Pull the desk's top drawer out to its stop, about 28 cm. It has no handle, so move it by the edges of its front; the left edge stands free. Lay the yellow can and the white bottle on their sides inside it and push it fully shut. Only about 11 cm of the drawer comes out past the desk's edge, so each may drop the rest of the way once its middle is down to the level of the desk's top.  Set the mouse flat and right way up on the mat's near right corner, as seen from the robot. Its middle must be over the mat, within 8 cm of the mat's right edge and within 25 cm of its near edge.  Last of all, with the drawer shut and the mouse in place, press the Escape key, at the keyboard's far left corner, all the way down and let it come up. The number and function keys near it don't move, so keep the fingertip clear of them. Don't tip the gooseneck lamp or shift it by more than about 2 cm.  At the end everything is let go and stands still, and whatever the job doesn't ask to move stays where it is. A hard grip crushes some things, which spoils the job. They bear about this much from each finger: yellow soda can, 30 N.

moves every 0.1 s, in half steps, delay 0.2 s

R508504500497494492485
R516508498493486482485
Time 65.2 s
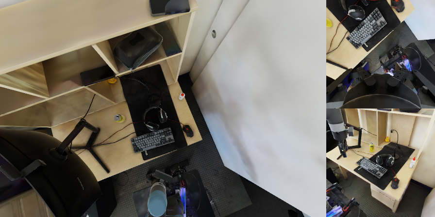C581 R499717175500600497593499464085

R534518497486474463485
R549528498478462445490
R568538500468454430493
R579546502463448418500
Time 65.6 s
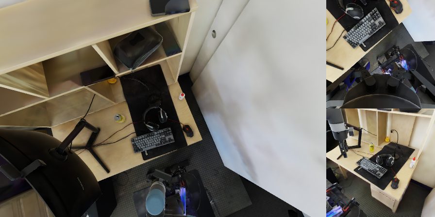C581 R502719175510599494595489470070

R588548505457444413500
R591548508454442410500
R593546511450442408500
R591544514448442407500
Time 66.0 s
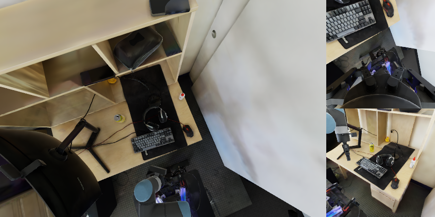C581 R511724175544588485589455494070

R589540518447442408500
R585536522446440410500
R578532529443438413500
R572528535441436414500
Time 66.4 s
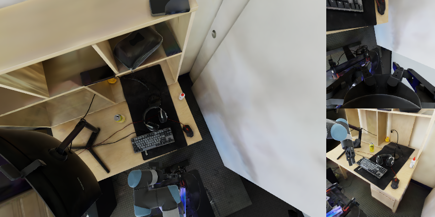C581 R523729177577561484563427525070

R564526541440434418500
R558526546440432421500
R550530549434430427500
R541536552432428433500
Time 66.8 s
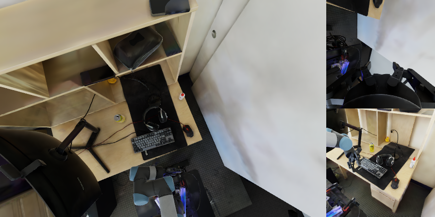C581 R532732181596527496525421555070

R534550548425428440500
R529562545419430445500
R526580534409438455500
R523596522401444461500
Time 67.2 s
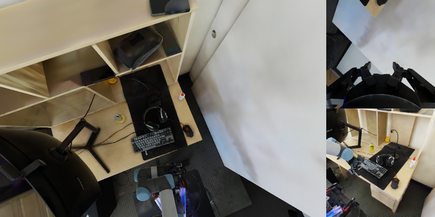C581 R537735187598501521484439577070

R521608507395456467500
R521616493389466470500
R520612480389478472500
R521608473394486474500
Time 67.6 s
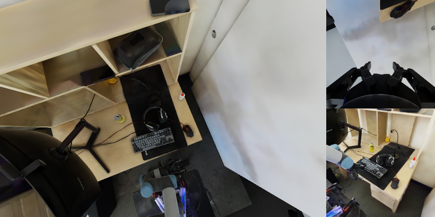C581 R540746191591499543458478588070

R518588473412492478500
R517570474428496482500
R511546480450498488500
R508530486469498492500
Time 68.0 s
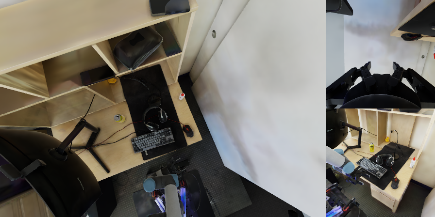C581 R542758188588508546453518586070

R504516490484500496500
R503510494491500497500
R501506496
R501504496
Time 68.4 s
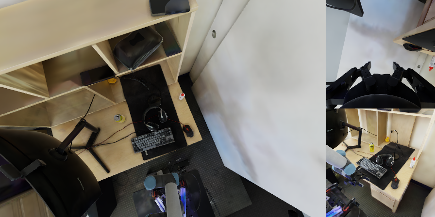C581 R543761187588511546453530583070

R501504496
R501502496
hold
hold
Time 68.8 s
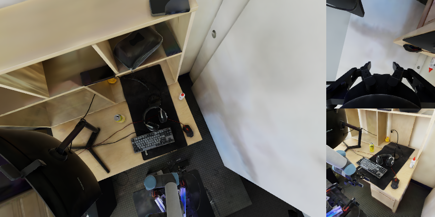C581 R543761187588511546453531583070

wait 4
R503508500490500499500
R504518496480500494500
R510538493457500489500
R514556489440500483500
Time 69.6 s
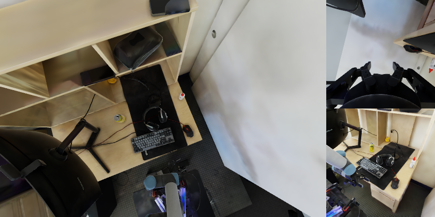C581 R543762186589511545454533582070

R520584494423500478500
R521608501415498475500
R518638515426496478500
R513662527439494482500
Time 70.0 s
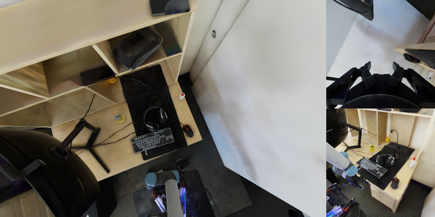C581 R545770185590516541457556571070

R505678538469494489500
R496688547493492496500
R485678550528492503500
R473664550554492508500
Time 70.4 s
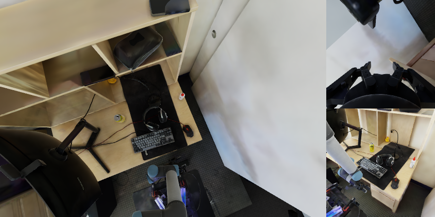C581 R546789188590519539461573555070

R465634547575492515500
R456606544586492518500
R447580543593488522500
R438562543596486525500
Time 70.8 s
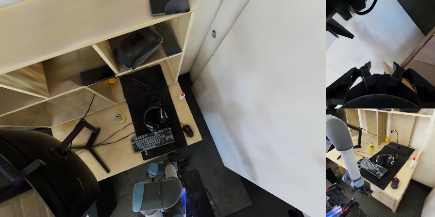C581 R544808194588512545456558569070

R416554554592476529500
R396552566588468528500
R368548577571456525500
R346546585557448519500
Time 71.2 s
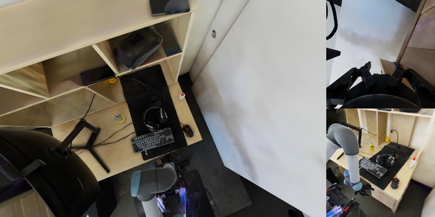C581 R536815200584502554447523582070

R327532579540440514500
R312520573526436508500
R304504559517432503500
R298490548511430500500
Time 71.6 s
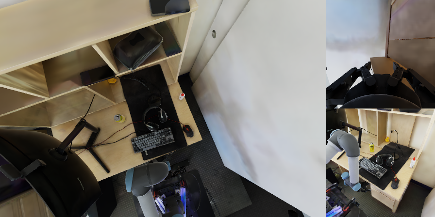C581 R518820209571494570429501571070

R304480542508432497500
R311476538507434496500
R339476538508444494500
R366478539508452494500
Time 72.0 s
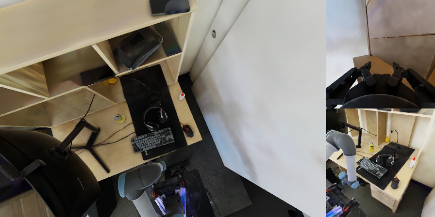C581 R495819215548490587413498548070

R397482539508464494500
R422486539508472494500
R449492529507480496500
R468496519504488499500
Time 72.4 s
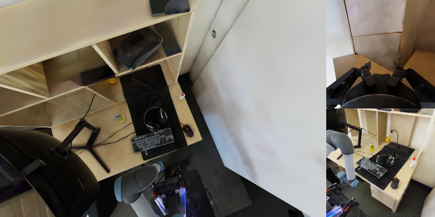C581 R480817220531486594405499531070

R482498510501492499500
R489500506
R494500503
R497500503
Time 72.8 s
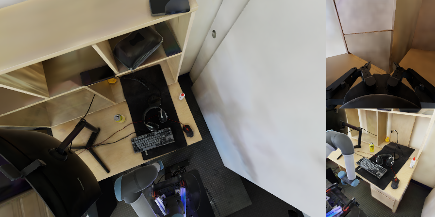C581 R477816222526485595404500527070

hold
hold
hold
hold
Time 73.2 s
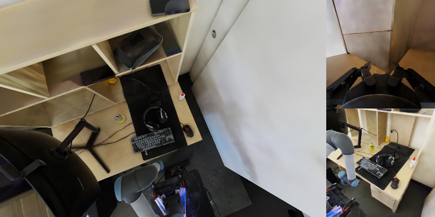C581 R476816222525485596403500526070

R507500504501502501500
R514500508
R518500510
R520500508
R514500506
R511502503
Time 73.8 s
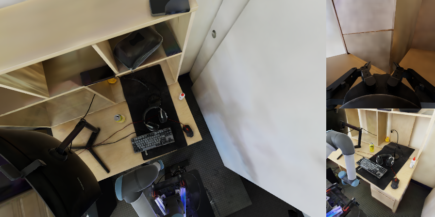C581 R478816224526484595404499526070

R506502500
R504502499
R503502497
R503502497
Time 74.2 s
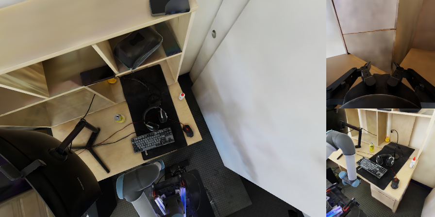C581 R478816224526484595404499526070

R503502497
R503502497
R504502499
R504502499
R506502497499502501500
R507504496499502504500
R508504491497504509500
R510506487494504511500
R511508477492508520500
R515510470489508526500
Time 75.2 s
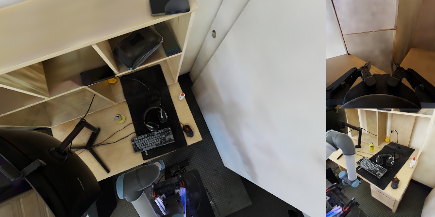C581 R479816224526485595404497526070

R515510462487510527500
R518510456486512528500
R517510455486512526500
R517510455486512523500
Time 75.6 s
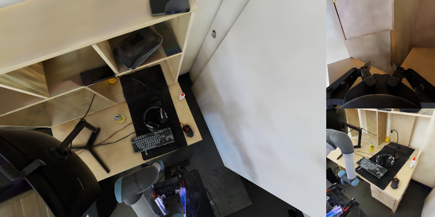C581 R480817221530492595405488529070

R517508460489510517500
R514508466490508513500
R513506476493506507500
R511506483493506504500
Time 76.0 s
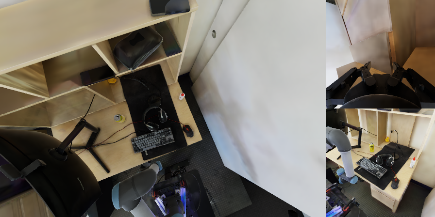C581 R481818216534499594408480533070

R510504487496504501500
R508504491
R507504493
R508504494
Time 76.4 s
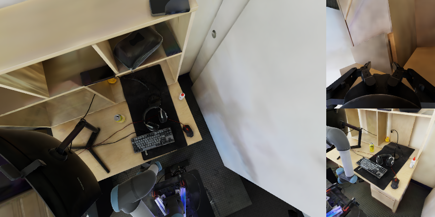C581 R481818215535501594408479534070

R508502494
R508502494
R497502497499502496500
R487500499500500494500
R487500510504498493500
R487498521507496493500
R490498527508494500500
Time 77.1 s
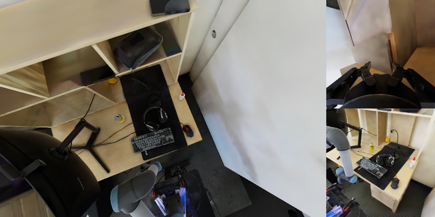C581 R481818214535501594408480534070

R497498528510494507500
R502498530510494513500
R506500528510494515500
R507500527510494518500
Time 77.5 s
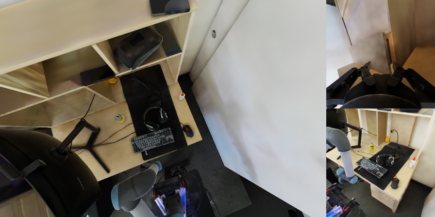C581 R480818217533498594408478532070

R509500525509496520500
R511504500503502520500
R514508477497506520500
R518514450486512520500
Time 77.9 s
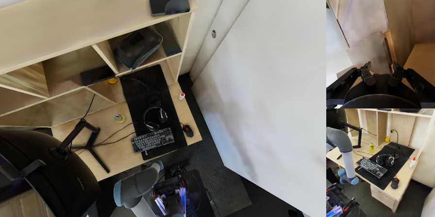C581 R482818220531497595409470529070

R519516432476516519500
R523520419465516516500
R526522411455516514500
R526522408451518513500
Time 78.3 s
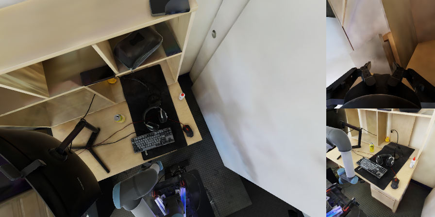C581 R484820214536506593413465535070

R525520406446518512500
R522520412445518513500
R518520419445518513500
R514522426445520516500
